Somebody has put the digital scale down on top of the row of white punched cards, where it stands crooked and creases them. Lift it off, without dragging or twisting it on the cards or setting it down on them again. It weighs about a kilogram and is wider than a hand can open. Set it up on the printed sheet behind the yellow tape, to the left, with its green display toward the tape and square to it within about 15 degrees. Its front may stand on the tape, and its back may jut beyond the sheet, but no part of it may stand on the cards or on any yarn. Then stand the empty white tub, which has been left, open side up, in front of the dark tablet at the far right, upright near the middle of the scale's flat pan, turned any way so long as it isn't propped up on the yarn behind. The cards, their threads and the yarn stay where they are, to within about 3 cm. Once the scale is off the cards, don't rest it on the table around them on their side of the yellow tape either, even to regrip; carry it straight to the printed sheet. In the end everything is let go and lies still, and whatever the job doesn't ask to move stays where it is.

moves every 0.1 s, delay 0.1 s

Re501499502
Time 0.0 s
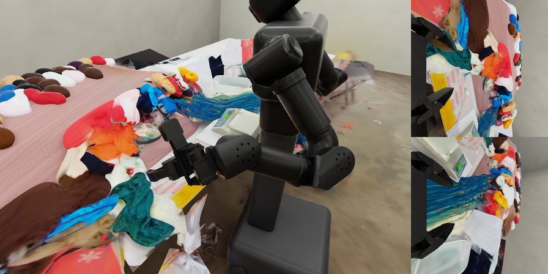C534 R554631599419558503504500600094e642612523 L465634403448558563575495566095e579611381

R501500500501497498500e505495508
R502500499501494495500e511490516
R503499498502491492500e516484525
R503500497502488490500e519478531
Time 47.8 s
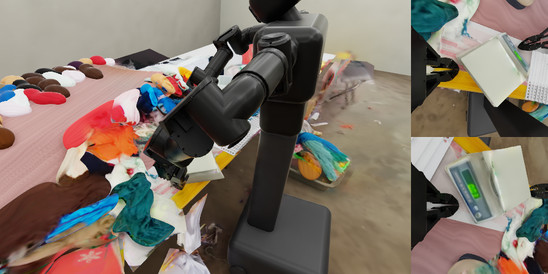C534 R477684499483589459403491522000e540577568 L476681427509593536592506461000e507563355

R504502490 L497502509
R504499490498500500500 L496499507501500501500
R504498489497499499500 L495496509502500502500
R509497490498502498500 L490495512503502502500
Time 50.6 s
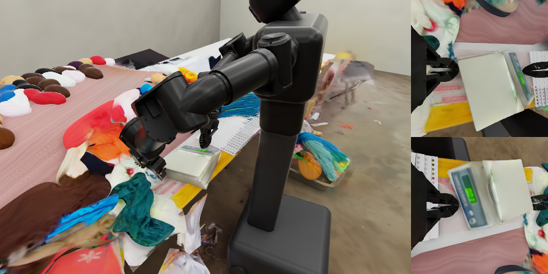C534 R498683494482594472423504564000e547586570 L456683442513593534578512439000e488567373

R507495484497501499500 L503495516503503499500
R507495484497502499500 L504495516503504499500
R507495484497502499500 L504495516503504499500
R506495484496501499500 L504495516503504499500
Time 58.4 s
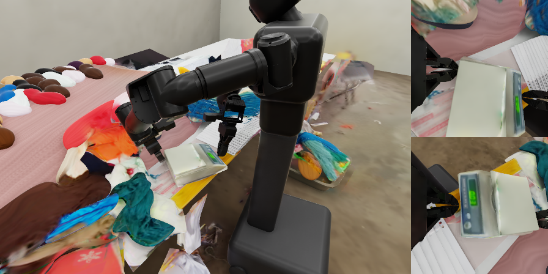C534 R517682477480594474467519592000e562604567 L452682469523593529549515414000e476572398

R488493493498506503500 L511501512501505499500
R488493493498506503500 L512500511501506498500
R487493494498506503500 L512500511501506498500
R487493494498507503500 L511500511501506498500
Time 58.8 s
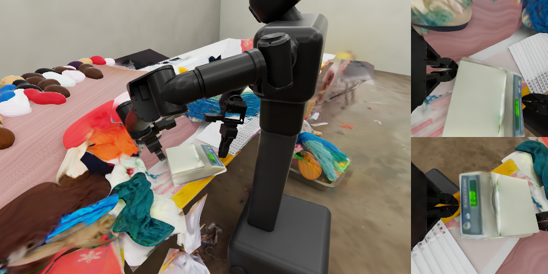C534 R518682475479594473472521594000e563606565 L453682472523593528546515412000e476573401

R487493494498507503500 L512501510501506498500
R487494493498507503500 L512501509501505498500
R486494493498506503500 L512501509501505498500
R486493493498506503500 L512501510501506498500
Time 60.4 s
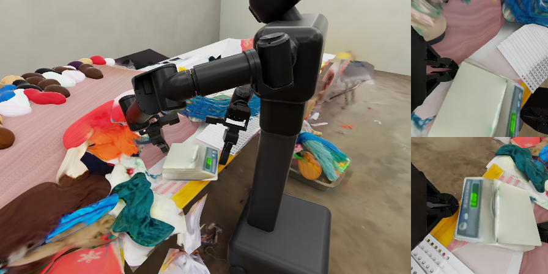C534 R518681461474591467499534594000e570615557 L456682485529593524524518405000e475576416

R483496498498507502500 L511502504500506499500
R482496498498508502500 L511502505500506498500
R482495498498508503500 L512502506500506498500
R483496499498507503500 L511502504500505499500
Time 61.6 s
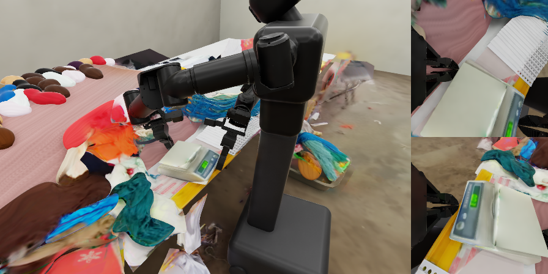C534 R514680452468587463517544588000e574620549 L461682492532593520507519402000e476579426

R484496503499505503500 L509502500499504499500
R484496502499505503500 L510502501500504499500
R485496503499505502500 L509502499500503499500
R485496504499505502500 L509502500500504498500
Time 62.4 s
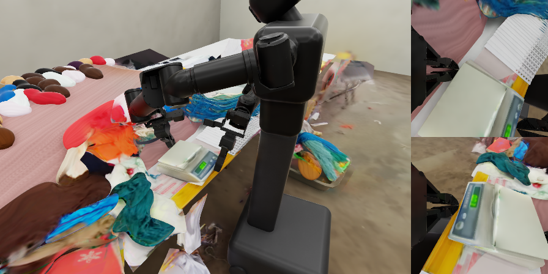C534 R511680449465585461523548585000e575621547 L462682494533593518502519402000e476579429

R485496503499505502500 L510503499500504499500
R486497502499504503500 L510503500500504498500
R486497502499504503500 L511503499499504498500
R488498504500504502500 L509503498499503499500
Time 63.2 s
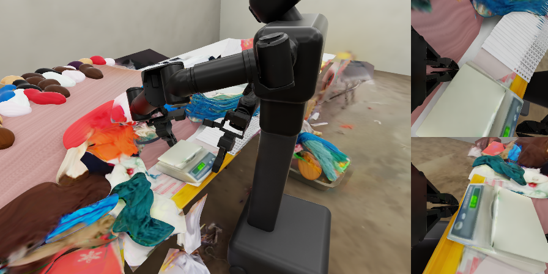C534 R509679447463584460528551581000e575622545 L464682496533593517496519402000e477580432

R490499506 L508503497
R490499506 L506504496
R490499506 L506504496
R490499506 L506503496
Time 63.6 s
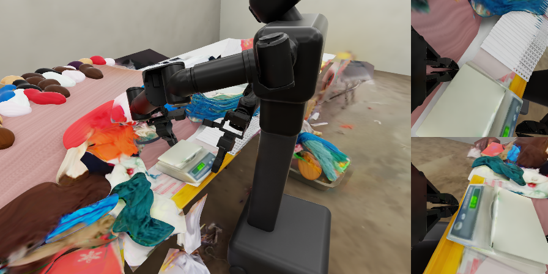C534 R509679447462583460528552581000e575622545 L465682496534593516495519402000e477580433

R490499507 L506503496
R490499507 L506504496
R490499506 L506504496
R491499506 L506503496
R491499506 L506503496
R490499506 L506504496
R490499506 L506504496
R490499507 L506503496
R494500504501501501500 L502502499500501500500
R498501502501500500500 L498501502
R499495501 L497495503
R499490501 L495490503
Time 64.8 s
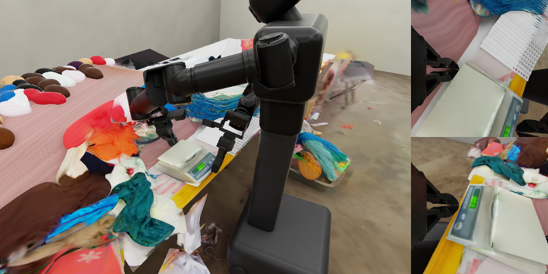C534 R509679447462584460528551581000e575622545 L465682496535592516494519402000e478581435

R500486499 L492486502
R502485498 L492485503
R502487498 L493487503
R501487500499499500500 L495487502
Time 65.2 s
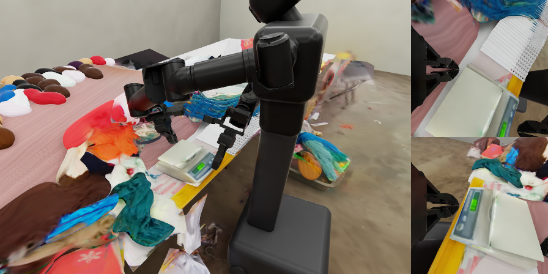C534 R509674447462584461528551581000e575622545 L464677498535592515494519402000e477578434

R501486502498499500500 L497486500
R500485504 L497484500
R501486504499499500500 L497483500
R501485504498498500500 L497484500
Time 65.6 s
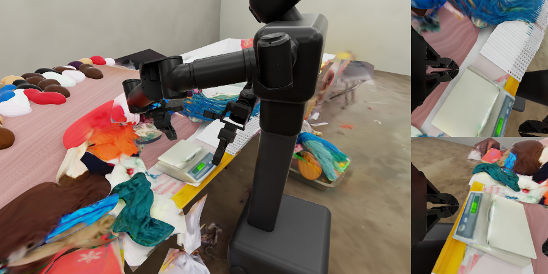C534 R509668447463583458528553580000e575621547 L463672498535592515494519402000e475575432

R501485505 L497484500
R501485504499498500500 L498484501
R501488502e494495508 L497487501
R500489504499499500500 L496490495500497500500
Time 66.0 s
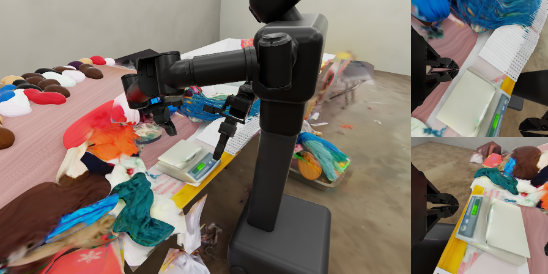C534 R510663448464582456526555580000e574620549 L463666498535592515494519402000e474571428

R502488503 L495492489500495500500
R502487503499498499500 L494492486499495500500
R500486503 L496492487499496499500
R499487505499499500500 L496492487499495499500
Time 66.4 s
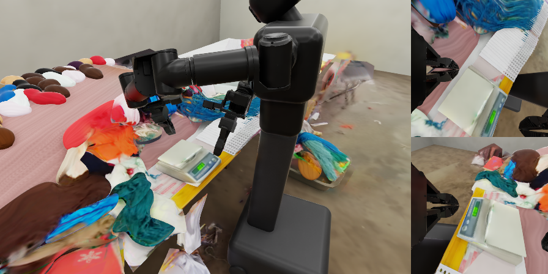C534 R511658449466582454525556579000e572618552 L462662494535592517499519402000e472568422

R501487504 L494493486499495499500
R501487504499499500500 L495492486499495500500
R501486503498498500500 L495493486499495500500
R501491503 L497495490
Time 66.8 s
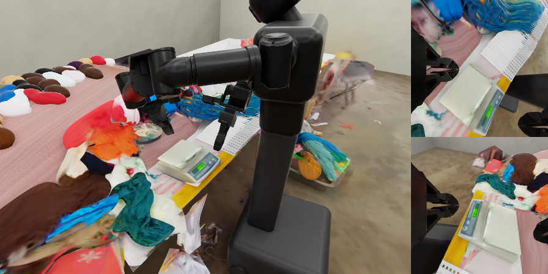C534 R511652450467581452524557578000e572617554 L461659489535592518506517402000e472565416

R500491504 L496496490500497500500
R501489503499499500500 L496494488500496499500
R500487503498498500500e493492509 L494493486499495499500
R501487504e492492509 L495493487499495500500
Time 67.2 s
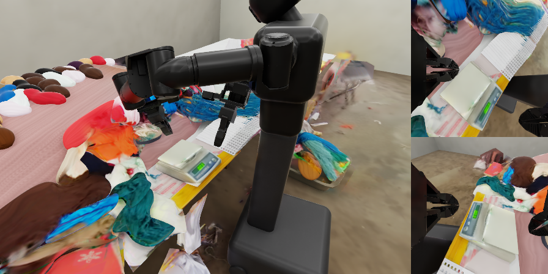C534 R511648451468580449523559578000e571616556 L460657485535591520511517402000e472563411

R501486504499499500500 L495492487499495500500
R503487503 L495492486499496499500
R500487504499499500500 L495493486499496499500
R500487503499498500500 L496493486499495500500
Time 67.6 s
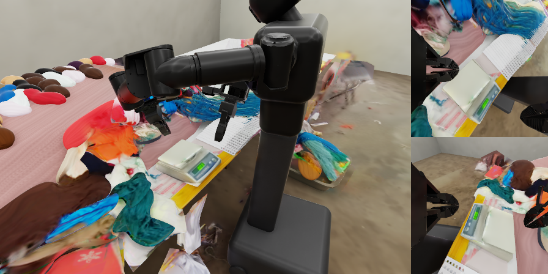C534 R512643453469579447523560577000e569614558 L459654481535591521516516403000e472561405

R500491503 L497495490499496500500
R500492503499499500500 L497495492500497500500
R501492503e494492507 L496496491500497500500
R500491503e493491508 L495495489499497500500
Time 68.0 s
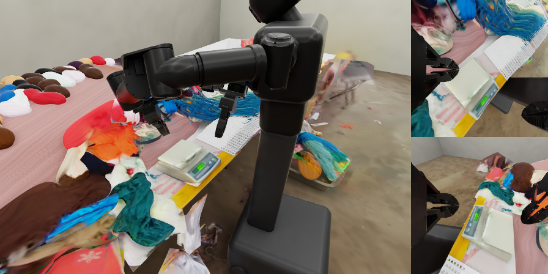C534 R512639454470579446522561576000e568612560 L458652477535591522521515403000e473559401

R502491502500499500500 L496495490499497499500
R502493501 L497496491500497499500
R500494502499499500500 L497497491499497500500
R500494502 L497497493
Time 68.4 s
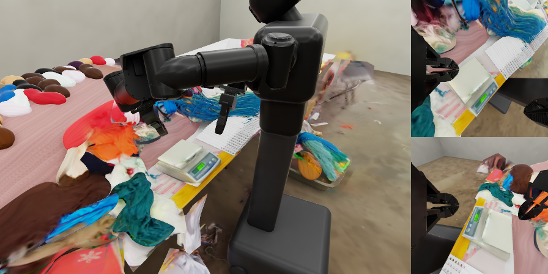C534 R512636454471578445521561576000e566610562 L457650474535591523525515404000e474558397

R501494502 L497496494500498500500
R501494502 L497497494500497500500e503502491
R500495502499499499500e494492506 L497498494
R500496502e494492507 L498498496
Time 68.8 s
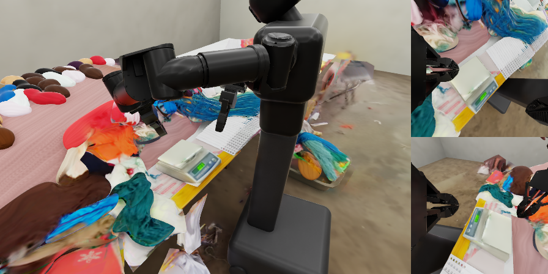C534 R512633455472577444521562575000e566609563 L457649471535591523527514405000e475558395

R500497502 L498498495500498500500
R502498500 L498498495
R501498501 L497497496
R501497501 L497497496499498500500
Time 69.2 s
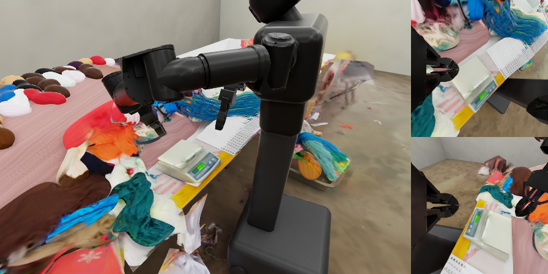C534 R512632455472577443521563575000e564607564 L457648470535591524529514405000e476558393

R501496501 L497497496
R501496501500499500500e496493506 L497498496
R500496501e495492507 L497498495500498500500
R500497502 L497498495
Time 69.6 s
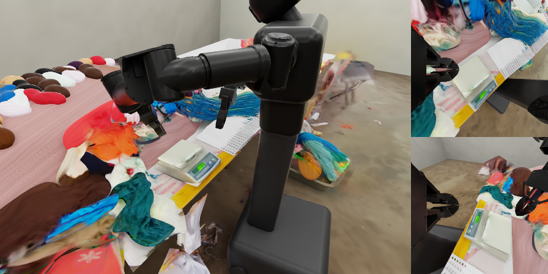C534 R512630455472577443520563575000e563606565 L456647469535591524530514406000e476558392

R502497501 L497498495
R502498501499499500500 L498499496499498500500
L499499497
L499500498
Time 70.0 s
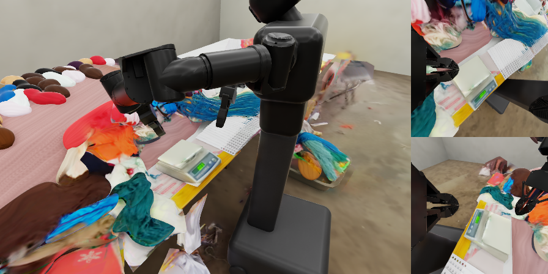C534 R513629456473577442520563575000e563605566 L456646468534591525532513406000e476557390

L498500498
L498501498
L498501498
L499500498
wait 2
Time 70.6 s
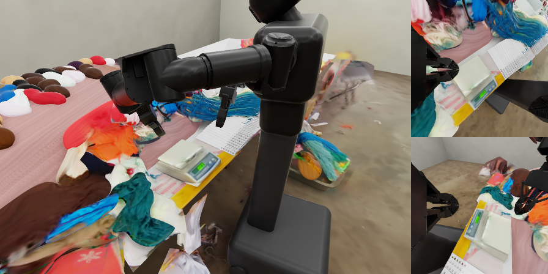C534 R513629456473577442519563575000e563605566 L455646467534591525533513406000e477557390

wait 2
L498499493e502500496
L493495475498496500500e508498483
L489490453497491500500e517495466
L489485436497487500500e527494453
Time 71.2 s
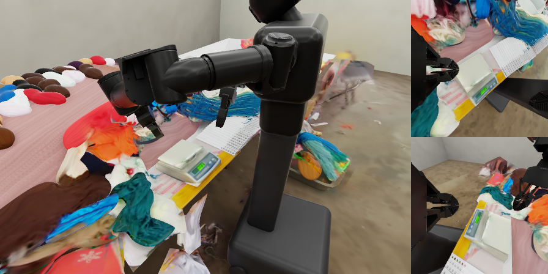C534 R513629456473577442519563575000e563605566 L454645460534591524536511407000e479557385

L495483427497485499500e537496447
L503484426497485498500e543500447
L511486434499486498500e546503453
L515488446500487498500e545505461
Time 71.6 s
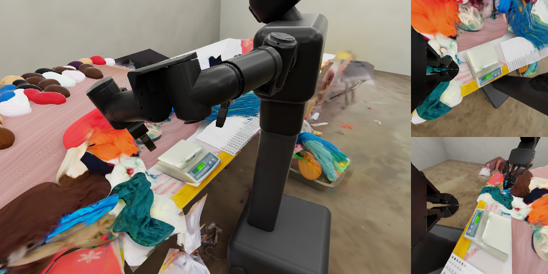C534 R513629456473577442519563575000e563605566 L453640431531592526554505416000e493556365

L515491461501490498500e538506472
L510495478501494499500e523504484
L504498492e510501494
hold
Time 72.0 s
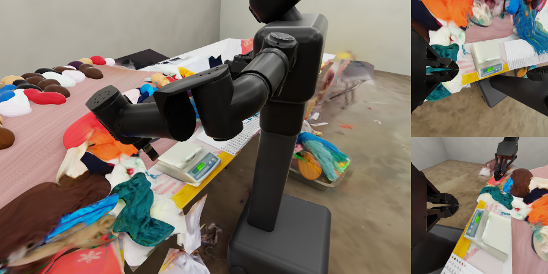C534 R513629456473577442519563575000e563605567 L458637417529591530564504423000e506558355

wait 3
R498501502500501500500e501500501
R493504509501502502500e503497506
R487508518502503504500e507493512
R482512528504505506500e511489519
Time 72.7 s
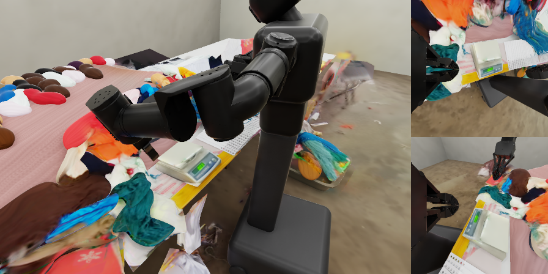C534 R511630458470576443519564575000e564604569 L458637417529591530564504424000e506558355

R477515539505506507500e515485523
R474517549506506509500e520480528
R471517559507507511500e524476531
R472516568508507511500e529471532
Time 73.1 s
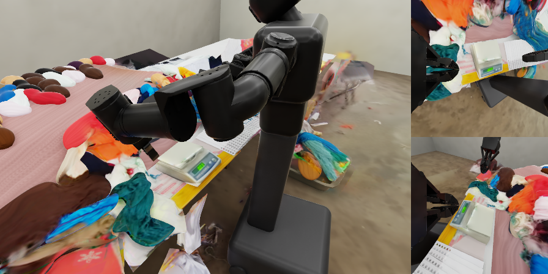C534 R501635475457576451518561577000e571597578 L458637417529591530564504424000e506558355

R475513577510506512500e533467531
R478509586512506513500e538464529
R484506592513505512500e543460526
R491502596514504511500e547458521
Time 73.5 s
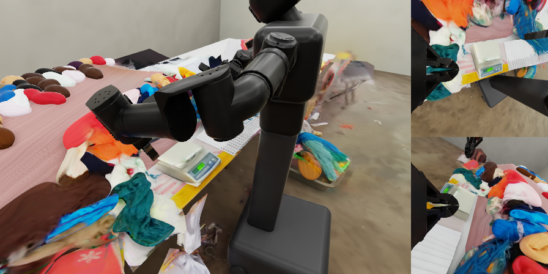C534 R492639507440572465514552584000e586583590 L458637417529591530564504424000e506558355

R498497600515503511500e551456515
R508493601516503510500e554455509
R518489601517502507500e556455501
R528486597517501505500e557456494
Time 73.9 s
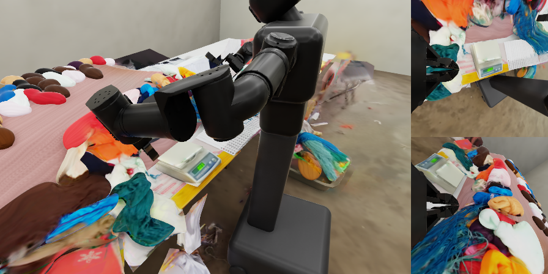C534 R493637546428567482510535593000e607566595 L458637417529591530564504424000e506558355

R536483595516502503500e557459486
R546483589515503501500e556462479
R553482583514503499500e554465473
R560482575513503497500e551469467
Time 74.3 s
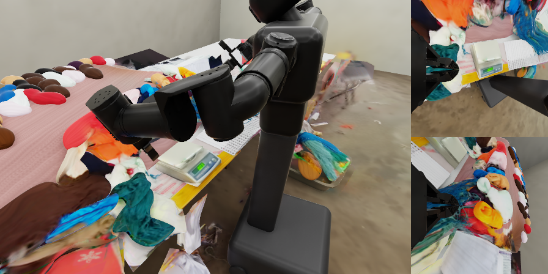C534 R509630583426567498510514598000e629549589 L458637417529591530564504424000e506558355

R564482567512504496500e547474463
R567483557510504495500e543479460
R568485547507505495500e538483459
R566486539506506495500e533487459
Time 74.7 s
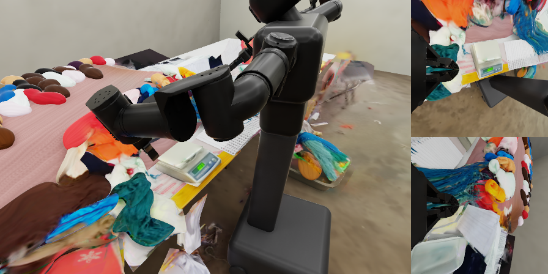C534 R535623608430571511514498599000e648539574 L458637417529591530564504424000e506558355

R563489531505506495500e527490461
R557490523503505495500e522493465
R550493517502505495500e517495470
R540494512502504497500e513497475
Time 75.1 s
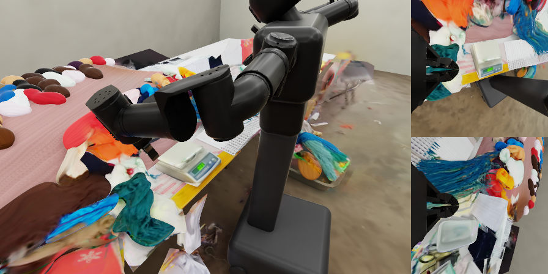C534 R560619619437575520521492597000e658535559 L458637417529591530564504424000e506558355

R529496507501503498500e509498481
R517498504e505500489
R506500502e502500496
hold
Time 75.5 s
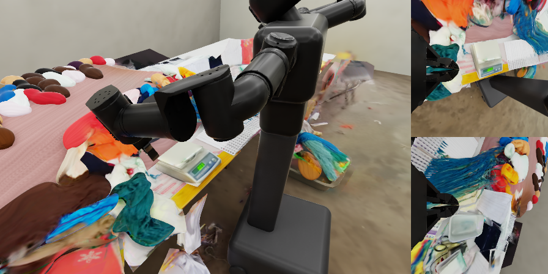C534 R570617622440576523524490597000e662534552 L458637417529591530564504424000e506558355

hold
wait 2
R499503502e499501503
R498510509499501499500e496506512
R496520517497503498500e491512523
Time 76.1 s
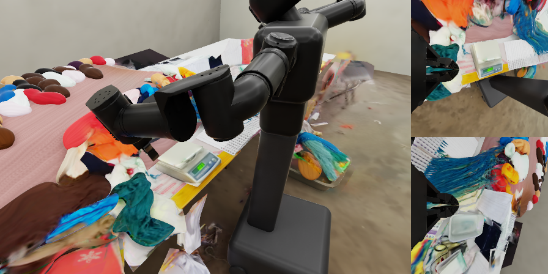C534 R570618622440576523524490597000e661535554 L458637417529591530564504424000e506558355

R492530524495504497500e485519533
R488539529494503496500e479523541
R484545531495503494500e471526545
R482548532495504492500e464526546
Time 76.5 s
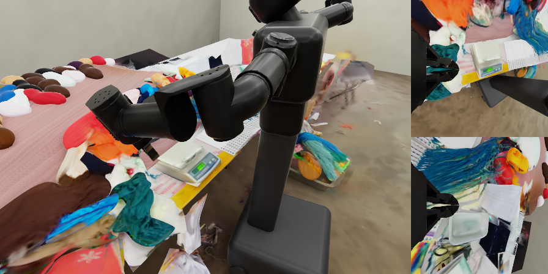C534 R566631632445581520528495596000e654542567 L458637417529591530564504424000e506558355

R478548531495503491500e457525544
R476545530497502490500e452522541
R475539528499502490500e450519535
R476531526500501490500e450515529
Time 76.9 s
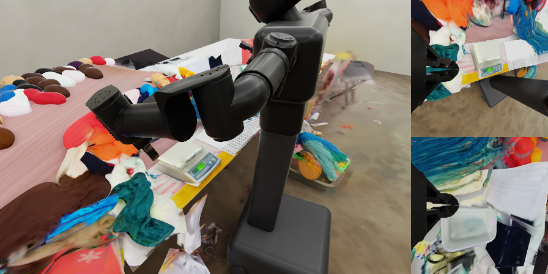C534 R558650644457588517530497595000e637552584 L458637417529591530564504424000e506558355

R478523524501501490500e452511523
R480516521502501491500e458508517
R485510516503500494500e468505511
R491505510502500496500e482503506
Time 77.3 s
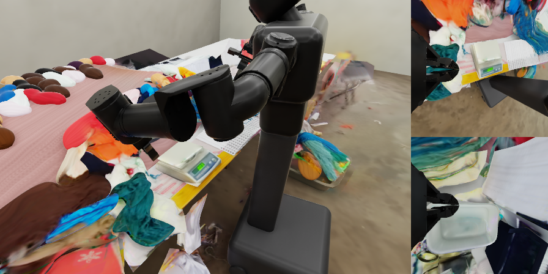C534 R549659653468593519530491595000e620556593 L458637417529591530564504424000e506558355

R498502505e492501502
hold
hold
hold
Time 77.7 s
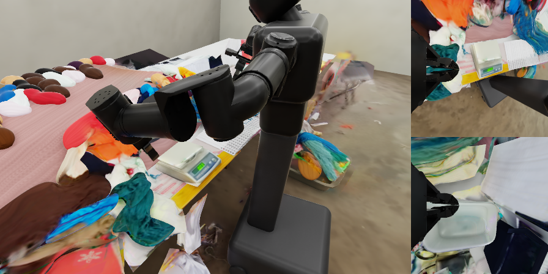C534 R547660654471594520530490595000e615557595 L458637417529591530564504424000e506558355

hold
R498505502504501499540
R496510503507501498540
R493515498507500498540
R496510498504500499528
R497511497500500499516
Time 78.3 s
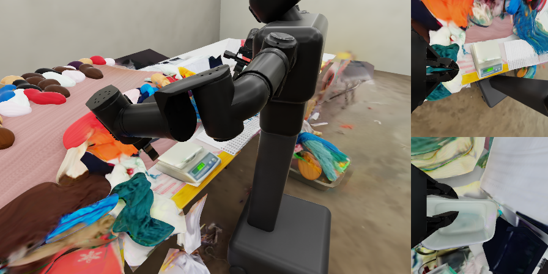C534 R546663656473592529531480593040e614558595 L458637417529591530564504424000e506558355

R497511499500500500508
R497513499
R499512500
R498511499
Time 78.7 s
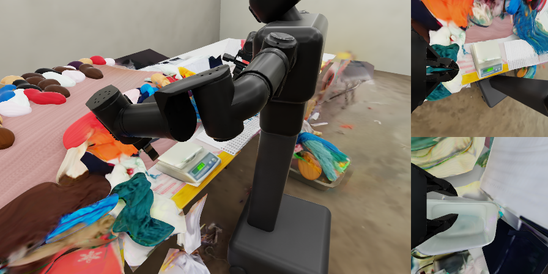C534 R544667656473592529531480593051e611559596 L458637417529591530564504424000e506558355

R498510499
R498509499
R498508500
R498508500
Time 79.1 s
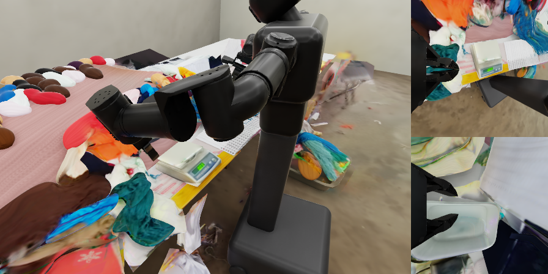C534 R543671656473592529531480593051e609560596 L458637417529591530564504424000e506558355

R499507499
R500506499
R499506499
R499506499
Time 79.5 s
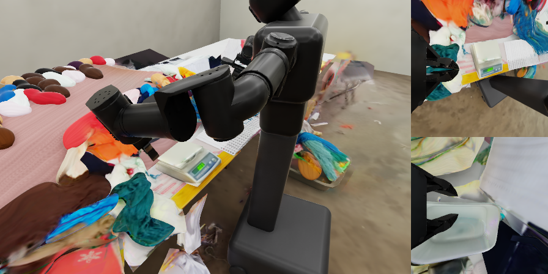C534 R543673656473592529531480593051e607561596 L458637417529591530564504424000e506558355

R499505499
R500505500
R499505499
R499505499
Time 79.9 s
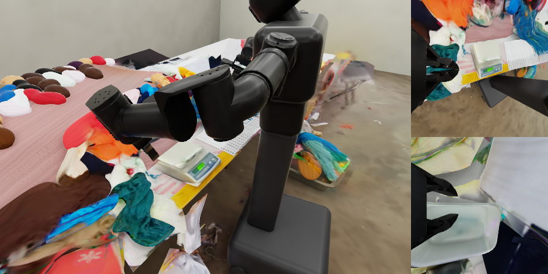C534 R542675656473592529531480593051e606562596 L458637417529591530564504424000e506558355

R499505499
R500505499
R499506499
R499505499
